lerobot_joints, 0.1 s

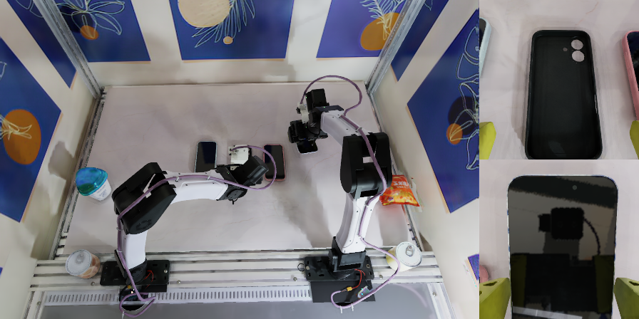R joints 6 114 83 -35 -1 -3, 461 -254 53, 38 7 -92, 17 -99 0, 71. L joints -57 111 67 -12 -35 -45, 327 -18 58, 72 -6 -69, -2 -100 6, 92. Camera -168 -15 952, 51 0 -86, -2 -100 -1
{"right_j1.pos": 6.2, "right_j2.pos": 114.3, "right_j3.pos": 82.5, "right_j4.pos": -35.2, "right_j5.pos": -1.4, "right_j6.pos": -3.2, "right_grip.pos": 77, "left_j1.pos": -56.7, "left_j2.pos": 111.1, "left_j3.pos": 66.5, "left_j4.pos": -11.8, "left_j5.pos": -35.0, "left_j6.pos": -45.3, "left_grip.pos": 100}

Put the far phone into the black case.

{"right_j1.pos": 7.5, "right_j2.pos": 111.7, "right_j3.pos": 80.8, "right_j4.pos": -32.6, "right_j5.pos": 2.8, "right_j6.pos": 7.4, "right_grip.pos": 60, "left_j1.pos": -58.2, "left_j2.pos": 111.5, "left_j3.pos": 65.9, "left_j4.pos": -11.4, "left_j5.pos": -36.5, "left_j6.pos": -46.4, "left_grip.pos": 100}
